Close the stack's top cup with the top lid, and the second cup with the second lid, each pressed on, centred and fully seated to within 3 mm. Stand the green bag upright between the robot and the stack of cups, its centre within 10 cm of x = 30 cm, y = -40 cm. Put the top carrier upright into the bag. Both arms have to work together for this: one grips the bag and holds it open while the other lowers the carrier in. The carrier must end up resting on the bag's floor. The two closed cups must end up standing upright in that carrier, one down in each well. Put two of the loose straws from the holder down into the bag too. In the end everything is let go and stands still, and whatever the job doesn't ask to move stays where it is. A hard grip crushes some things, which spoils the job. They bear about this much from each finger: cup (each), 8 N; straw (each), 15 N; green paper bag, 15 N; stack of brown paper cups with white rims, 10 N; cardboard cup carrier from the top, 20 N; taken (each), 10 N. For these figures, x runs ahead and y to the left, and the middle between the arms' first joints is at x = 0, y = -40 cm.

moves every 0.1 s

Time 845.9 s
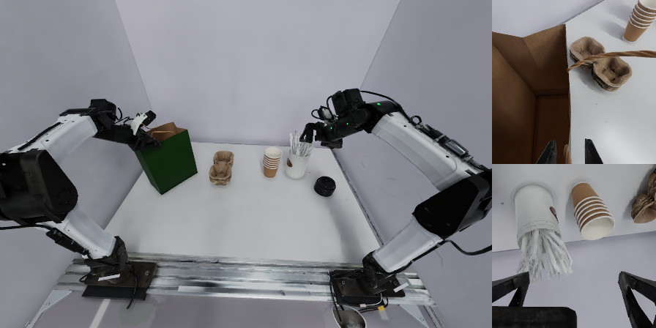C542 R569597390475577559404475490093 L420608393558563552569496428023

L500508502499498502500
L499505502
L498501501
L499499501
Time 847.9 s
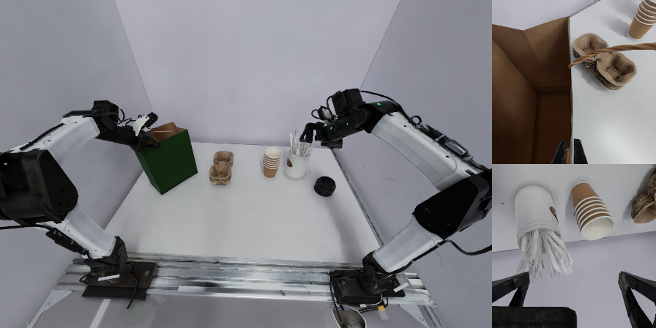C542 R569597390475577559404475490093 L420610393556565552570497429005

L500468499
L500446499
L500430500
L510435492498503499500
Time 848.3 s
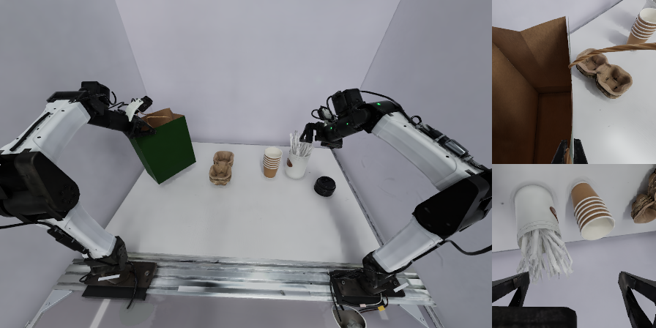C542 R569597390475577559404475490093 L420591395555562557570503429005

L521448482494506499500
L534475473491509498500
L540493469490510498500
L540506469491510499500
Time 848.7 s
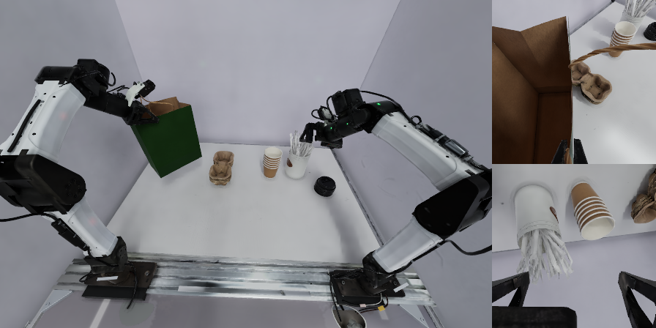C542 R569597390475577559404475490093 L430581389560563549563500423005

L526505478494507499500
L525500478497506500500
L527497478499507500500
L535499475499509500500
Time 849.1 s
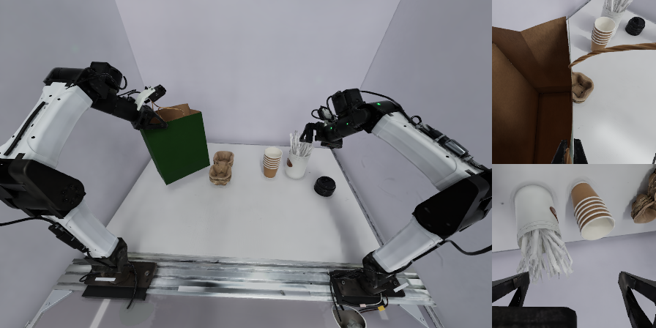C542 R569597390475577559404475490093 L440582382564565541556497417005

L528499480500507500500
L526498482500506500500
L526498484501506500500
L533498482502508500500
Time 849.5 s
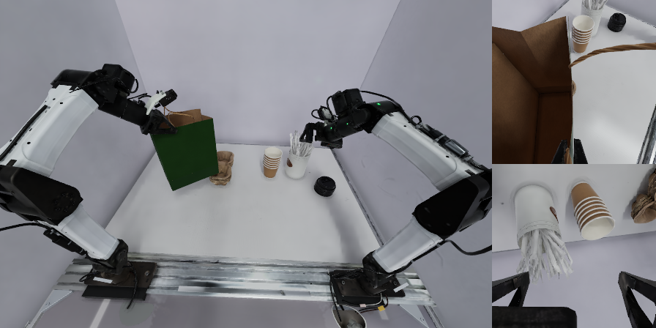C542 R569597390475577559404475490093 L450582374567566534548495413005

L527497486502507499500
L526495487503506499500
L527495488504506499500
L535496484503508499500
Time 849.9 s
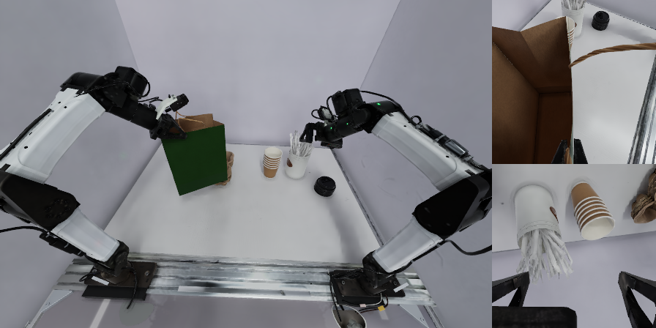C542 R569597390475577559404475490093 L457583369569566528542495409005

L528496488503506499500
L527495489503506498500
L527495490503505499500
L535495486504507499500
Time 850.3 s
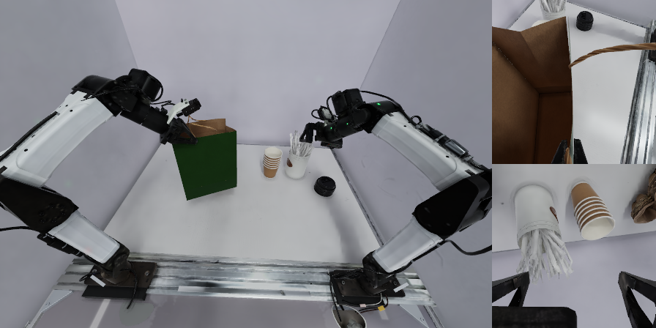C542 R569597390475577559404475490093 L468583361572567520532494405005

L529494489504506498500
L529494491504506498500
L529496492503505498500
L537497488503507499500
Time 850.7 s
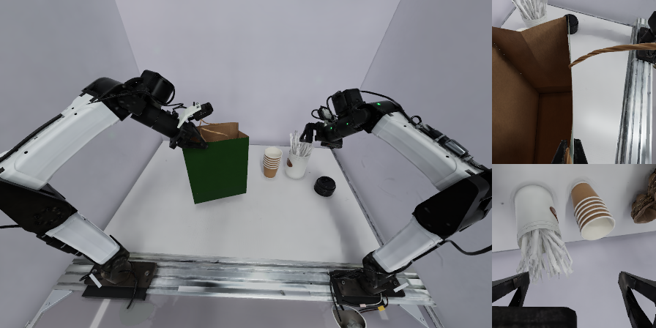C542 R569597390475577559404475490093 L478583354574566514523495403005

L531497491502506498500
L532497494502506498500
L533496496503505498500
L541495492503508498500
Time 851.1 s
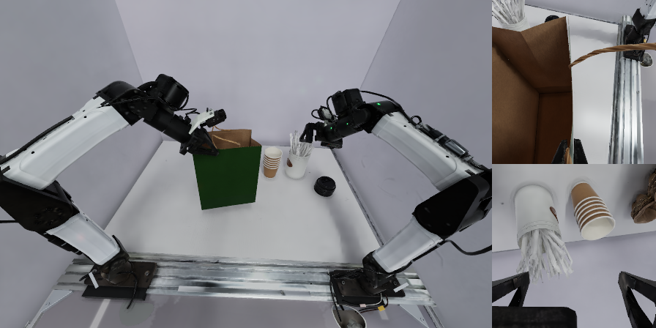C542 R569597390475577559404475490093 L486584348574567507515494401005

L535493494504507497500
L535492494504506497500
L535494494504506497500
L542493490504507497500
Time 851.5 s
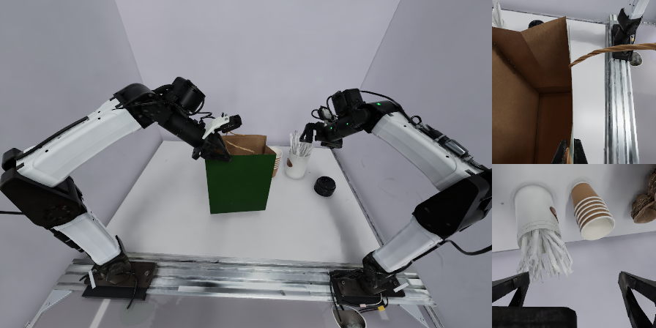C542 R569597390475577559404475490093 L496584342574567500505495400005

L535494493503506497500
L530506497503504497500
L526517501503503497500
L528525499503504496500
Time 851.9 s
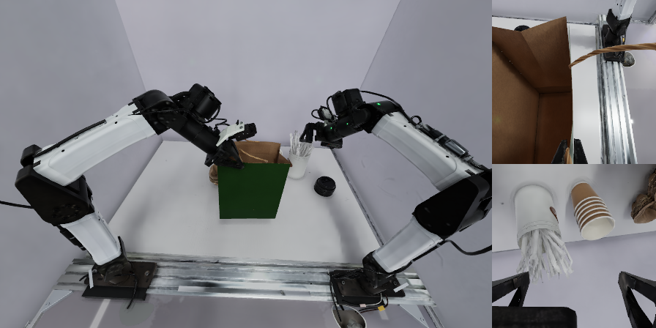C542 R569597390475577559404475490093 L503587338574567496499495400005

L522532500503503496500
L516528503504502495500
L510521508505500494500
L508509509506499492500
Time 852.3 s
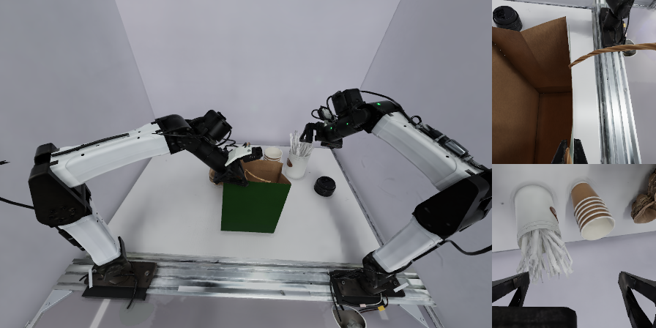C542 R569597390475577559404475490093 L507604336571570491496491400005

L508500508507499491500
L507497508506499491500
L507497508506500492500
L506498507505500494500
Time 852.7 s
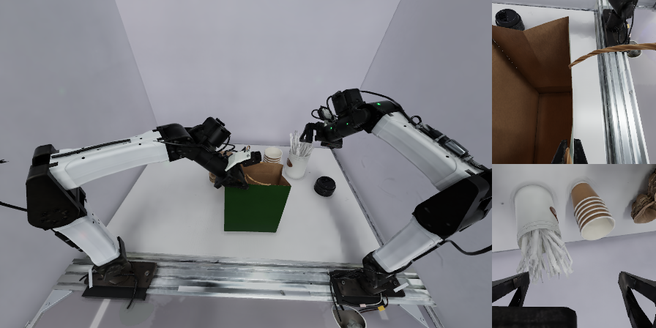C542 R569597390475577559404475490093 L508607336573568493496494400005

L505499506504500495500
L504499506504500495500
L503501505503500496500
L503502505503500496500
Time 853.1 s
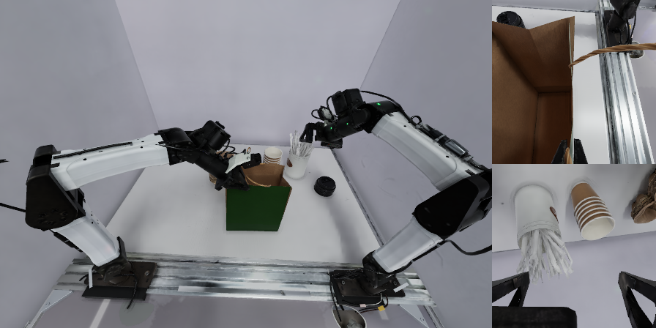C542 R569597390475577559404475490093 L508609337574567494496495400005

L503501505503500497500
L502500504502500498500
L502499504
L501499504
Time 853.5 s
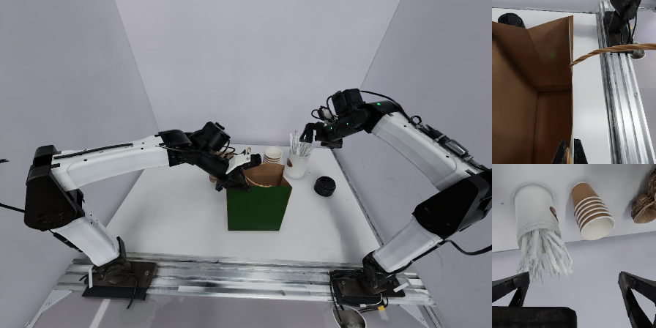C542 R569597390475577559404475490093 L508610337575566494496496400005

L501498504
L501498504
L501499504
L501499503
L501499503
L501499501
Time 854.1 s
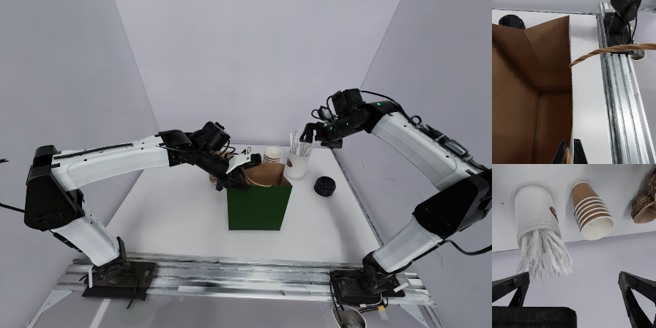C542 R569597390475577559404475490093 L509609337575565495496496400005

hold
hold
hold
hold
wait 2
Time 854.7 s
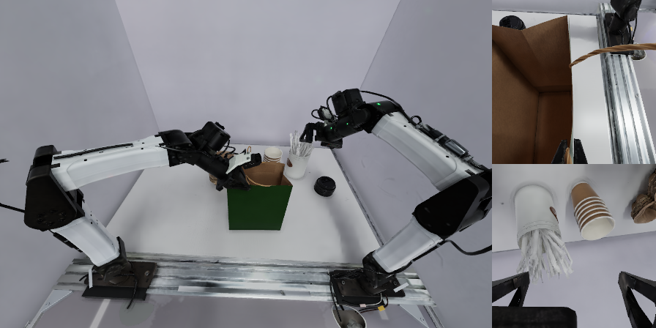C542 R569597390475577559404475490093 L509609337576565495496496400005

R496500486498500499460 L490492500501500500540
R491500471496500498460 L480483499501499500540
R488500461494500497461 L474477498500499500540
R487497452494500496486 L466475503499494501540
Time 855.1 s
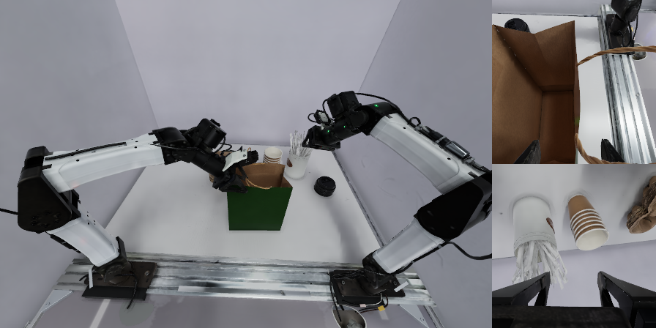C542 R566599385475579555403477489049 L507607338576565496496498400049

R491494450494502496491 L464477508498490502540
R495496452494503496500 L466481510497488503526
R495499452493504495500 L470488514496485505508
R495502452492505494500 L474492517495482506500
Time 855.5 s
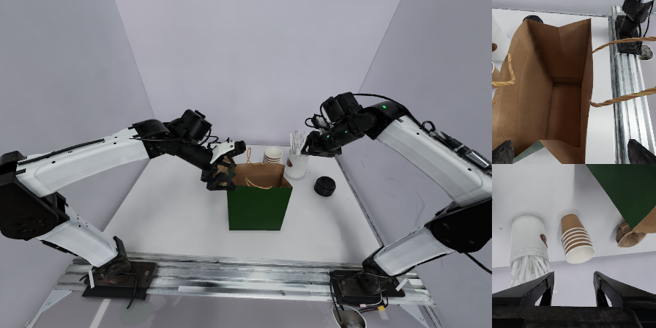C542 R560597370476583550403479488040 L498602342576565504506499400092

R496502454493505494500 L478494518495481505500
R490502457492505494500 L479495519495479505500
R486501461493505494500 L478493521496478505500
R483499466493505494500 L478492520496478504500
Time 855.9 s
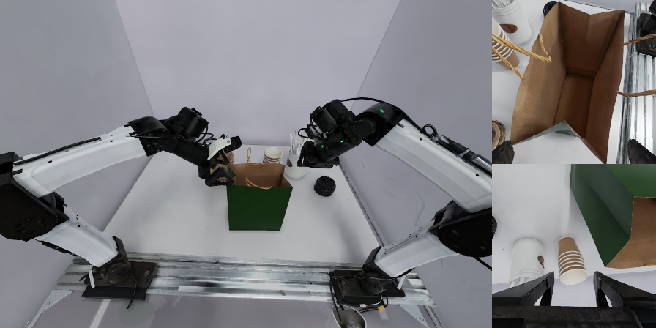C542 R554598357479588542402483489040 L494602348571569515522498403092

R475500476494505495500 L478491521496478504500
R470504486494506494500 L477492522496477504500
R470507491494506494500 L478492520497478504500
R481504495496506495500 L476493524497475505500
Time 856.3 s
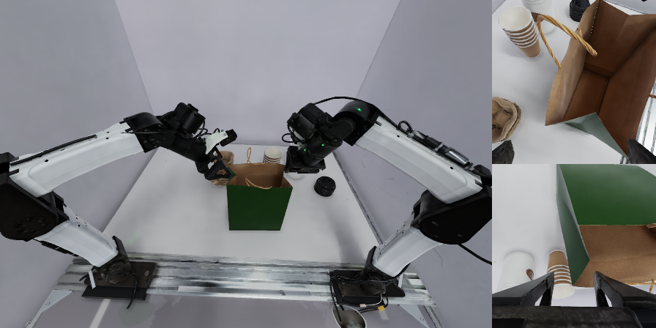C542 R542600352483592536401486490040 L490601354565572526539498408092

R496499497499505496500 L474494527496473505500
R506494499501505498500 L472496532495470506500
R507492500502504498500 L471500535495469506500
R505492500502503499500 L473509537493468508500
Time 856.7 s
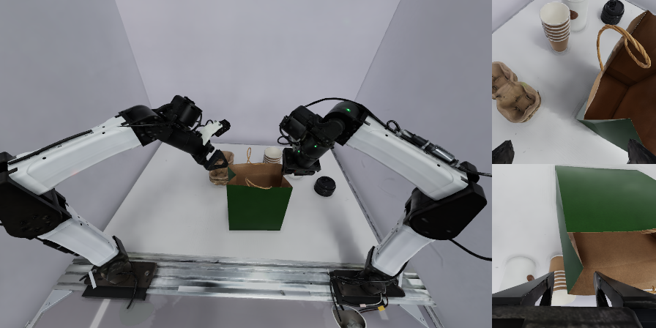C542 R541601352486593534401488493040 L485599363555573539559499419092

R505492500502502499500 L474514538492468508500
R504494500 L476517541492468508500
R503497500 L476519544492468507500
L479523544492470507500
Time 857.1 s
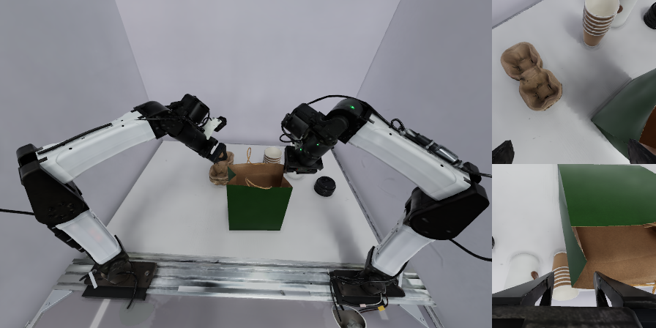C542 R542600352487592536401488495040 L481603376539579547578499437092

L483526543492472506500
L486525538492476506500
L489526536492479505500
L491526536493480504500
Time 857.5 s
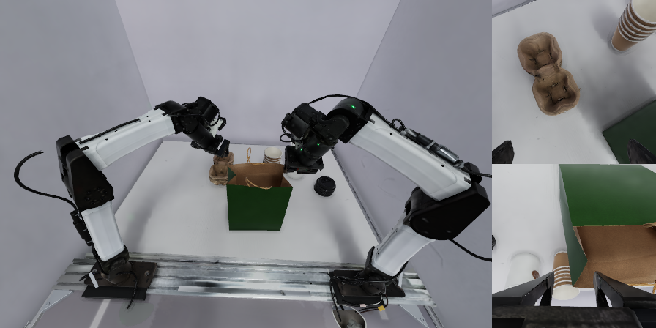C542 R543599352488592536401489495040 L480611389526583549589499454092

L492528537493480504500
L491522526494484504500
L491525524493485504500
L490526523493485504500
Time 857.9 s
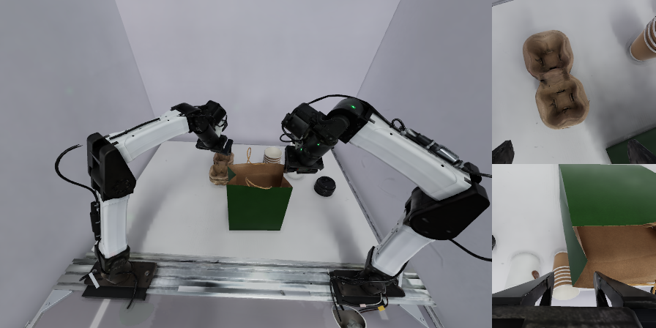C542 R543599352488592536401489495040 L480619398519586547593499464092

L491529530493483504500
L490526523494485504500
L488533519492486505500
L487535516491486505500
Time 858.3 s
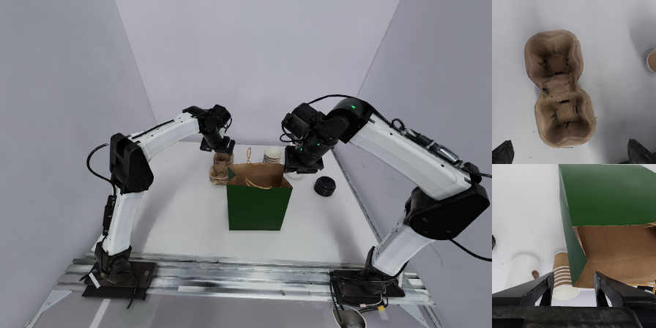C542 R543599352488592536401489495040 L481627406513589544596499474092

L489533520492486504500
L488530516493487504500
L486531510492489504500
L486525506493490504500
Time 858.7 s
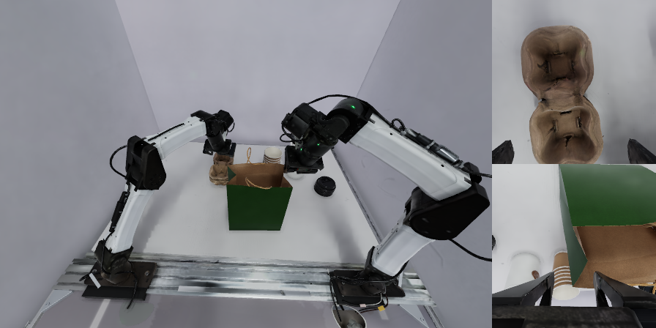C542 R543599352488592536401489495040 L481637412509591540598499481092

L489520507494491503500
L490519507495491503500
L489520504494492504500
L488518502494493504500
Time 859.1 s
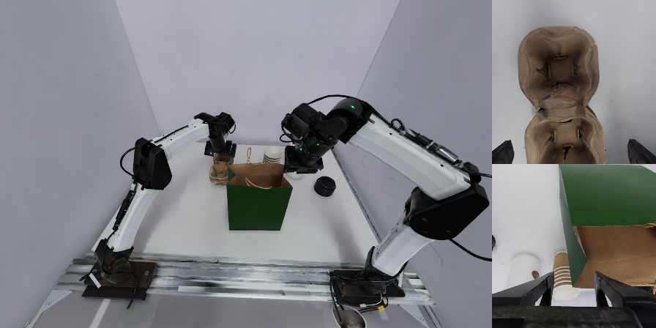C542 R543599352488592536401489495040 L481641415507592539599498485092

L488515501495493504500
L488514501495493503500
L488513501495493503500
L489514502495493503500
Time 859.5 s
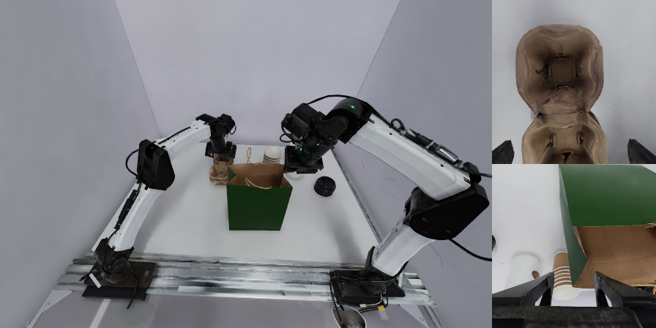C542 R543599352488592536401489495040 L481643416506592538599498487092

L489512500495494503500
L488511497495495504500
L488508495495495504500
L489506496496496503500
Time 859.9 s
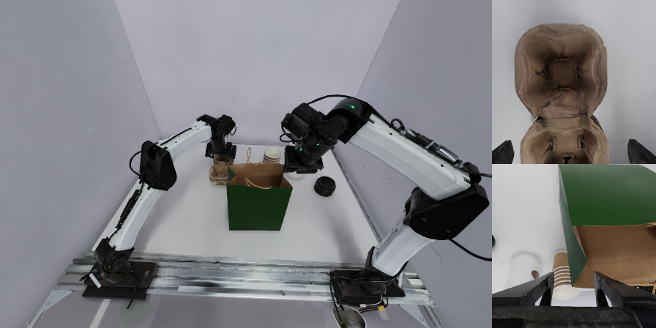C542 R542599352488592536401489495040 L480645417506593537599499488092

L489505496496496503500
L489507496496496503500
L490506497497496503500
L493505498498497502500
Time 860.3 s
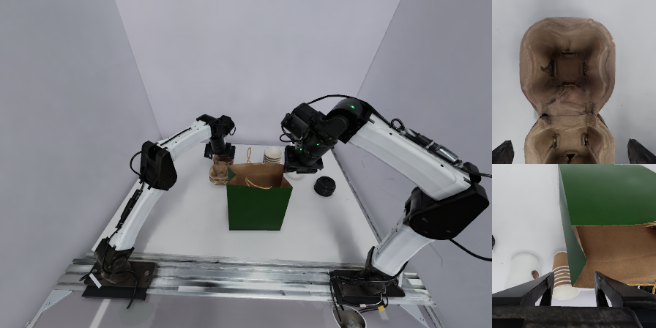C542 R542599352488592536401489495040 L478646416503594534600500491092

L496502499
hold
hold
hold
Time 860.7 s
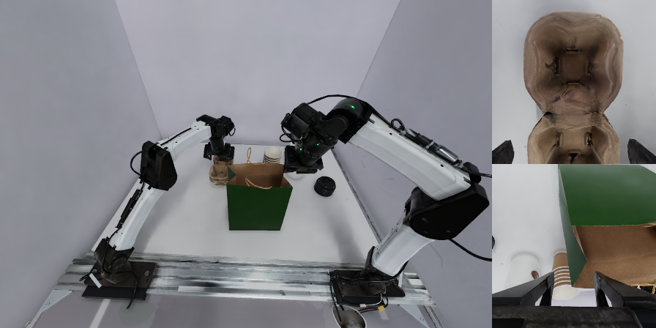C542 R542599352487592536401489495040 L478647416502594533600501492092

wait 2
R500509502501501498500 L501507503
R500517504501501495500 L501514506499500500500
R501524505501501493500 L501520508
R503527505500501491500 L501524509
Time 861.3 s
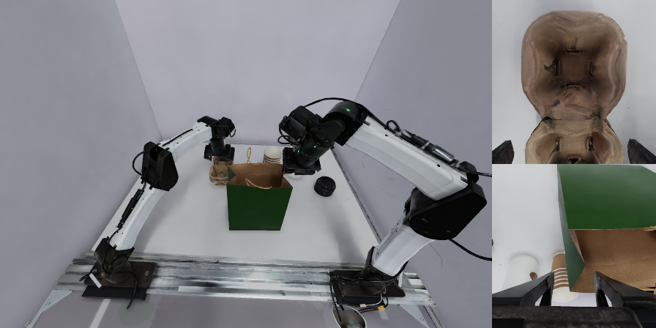C542 R541601352488592536401489494040 L478649417501594533600501493092

R504525506501501491500 L501521508498501500500
R504519505502501493500 L502512507
R505517504502501493500 L503509507
R505515504502501494500 L503508504
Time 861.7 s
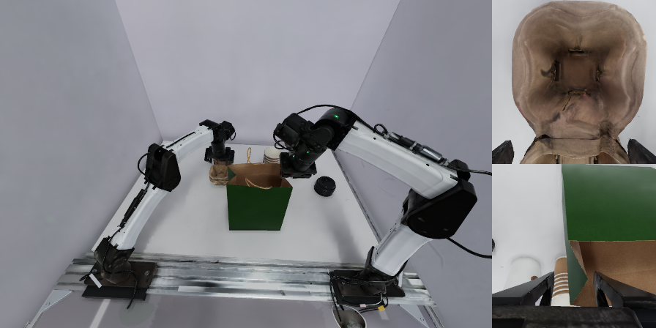C542 R541607353492593536400493494040 L477655418500595531600503494092

R506515504502502494500 L503507505
R506516504501502493500 L504508506
R507517504501502492500 L504510506500501498500
R506516504501501493500 L504511506
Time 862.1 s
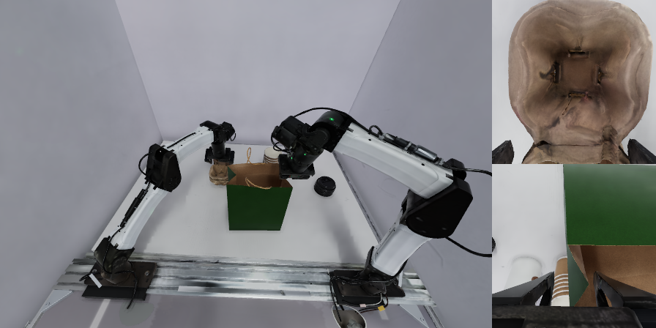C542 R541609354494593536400495495040 L477656419499595531600503494092

R507514502501501493500 L504508505
R507511501501501494500 L504503505500502498500
R507509501501501495500 L504499504501502497500
R507508501501501495500 L504498504501502497500
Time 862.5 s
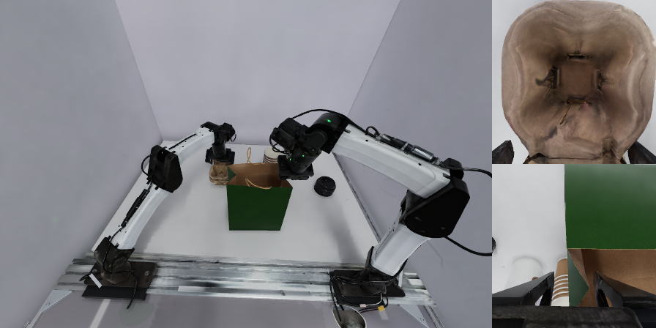C542 R541610354495593536400496495040 L477658420499595531600503494092

R507509501501501495500 L503501500
R507507500501501495500 L503501500
R505504500501501497500 L503501500
R502501500 L503500500
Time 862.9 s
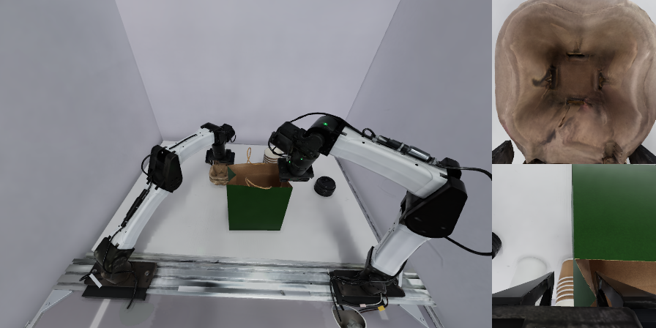C542 R542612354499593537400501495040 L477659420500595530600502494092

L502496501
L502495501
L501495501
L500495500
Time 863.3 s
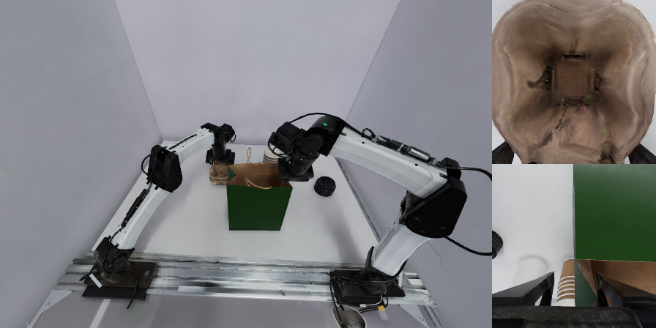C542 R542612355499593538400501496040 L478659420501595530600501492092

L500495500
L500495500
L500495500
L500495500
L500495500
L500495500
L500495500
L500495500
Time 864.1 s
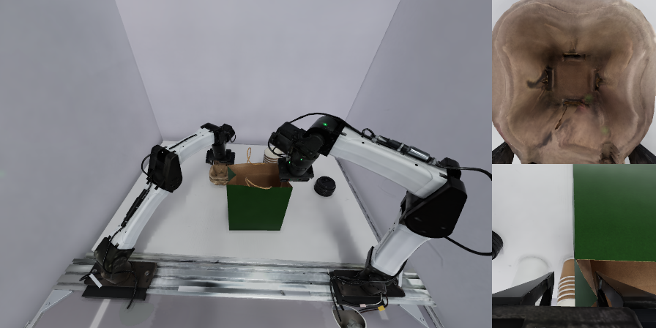C542 R542612354499593538400501496040 L478659420502595530600501492092

L500496500
L500497500
hold
hold
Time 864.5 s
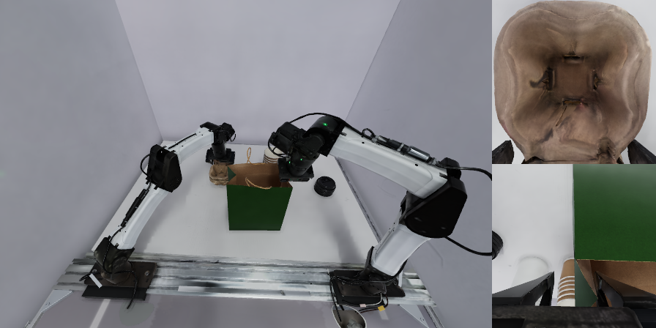C542 R542612354499593538400501496040 L478658420502595531600500492092

hold
hold
R500499500500500500466 L499501500500500501475
R500499500500500500466 L499501500500500501475
R500500500500500500479 L499501500500500501484
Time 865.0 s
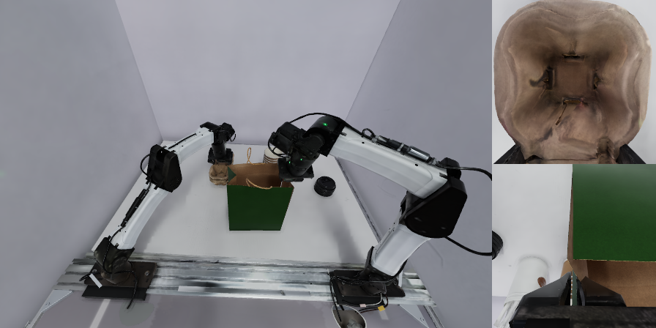C542 R542612354499593538400501496004 L478658420502595531600500492072

hold
hold
hold
L499501500500500501507
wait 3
L500492499501500500500
L500482499503500500500
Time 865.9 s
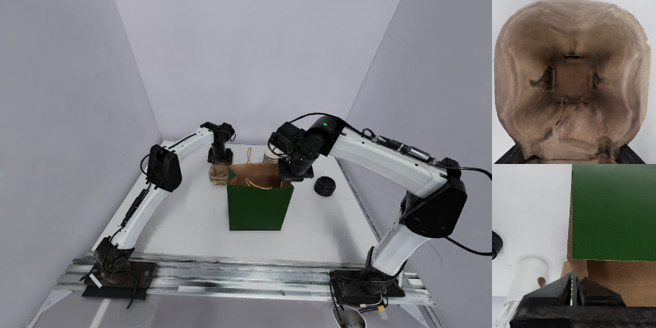C542 R542612354499593538400501496004 L477658420501595531600501493071

L500473499504500500500
L501464499506500499500
L500453496508501498500
L500447492509502498500
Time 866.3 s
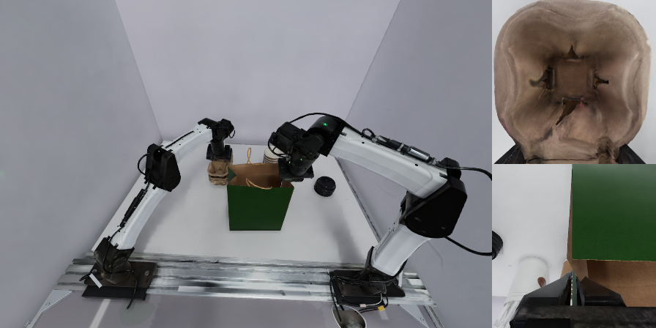C542 R542612354499593538400501496004 L476650420500594535600502493071

R503499500500499501500 L500446484508504498500
R505499500500500503500 L502449481508507498500
R507499500499500504500 L503458477506509498500
R507499500499499505500 L504463477506510498500
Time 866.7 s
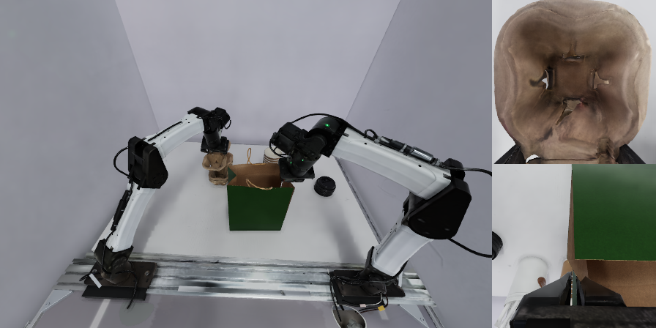C542 R543612354498593538400500496004 L474634413503592540599502489071

R506499500499498506500 L504464478507511498500
R505499501499498507500 L505463478507512498500
R503499501499498506500 L507472485506510498500
R502498501499497506500 L508471484506511497500
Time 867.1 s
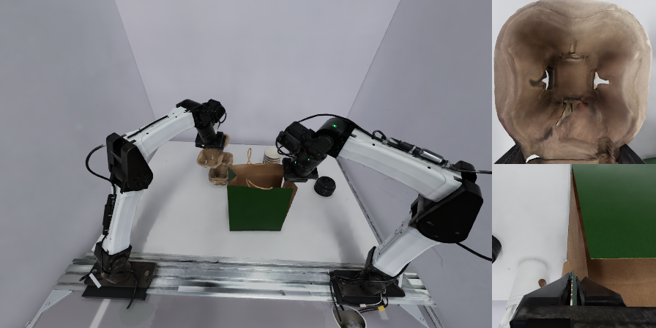C542 R545612354495593537400495497004 L473622406507589545598502481071

R501498501500497507500 L508473482505512498500
R502498501500496508500 L508472476505514498500
R501498501500497507500 L509476481505512497500
R504498502500498505500 L511474478505514496500
